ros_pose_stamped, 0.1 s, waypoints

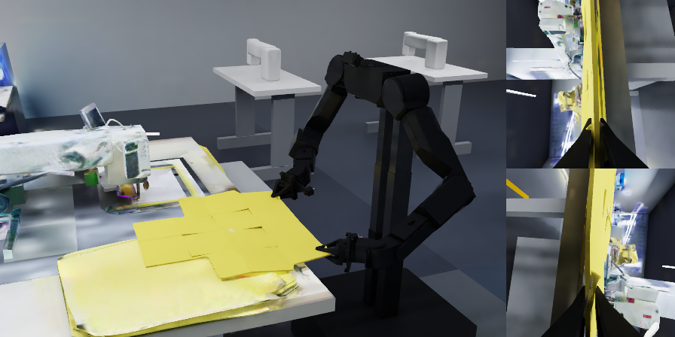R 495 6 34, 85 47 -22, 19 11 98, 9. L 507 398 20, 80 -59 -7, -6 4 -100, 8. Base. Camera 1186 1702 811, -32 -88 -34, -94 34 0
right_pose: {position: {x: 0.4948, y: 0.0063, z: 0.0345}, orientation: {x: 0.397, y: 0.673, z: 0.537, w: 0.318}}
right_gripper: {position: 0.0088}
left_pose: {position: {x: 0.5071, y: 0.3984, z: 0.0204}, orientation: {x: -0.333, y: 0.653, z: -0.609, w: 0.304}}
left_gripper: {position: 0.0081}
base: {forward: 0.0000, left: 0.0000, turn_left: 0.000}

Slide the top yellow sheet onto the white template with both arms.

right_pose: {position: {x: 0.4664, y: -0.0408, z: 0.0349}, orientation: {x: 0.404, y: 0.667, z: 0.541, w: 0.315}}
right_gripper: {position: 0.0000}
left_pose: {position: {x: 0.4803, y: 0.3514, z: 0.0260}, orientation: {x: -0.324, y: 0.658, z: -0.607, w: 0.306}}
left_gripper: {position: 0.0000}
base: {forward: -0.0007, left: 0.0004, turn_left: 0.000}
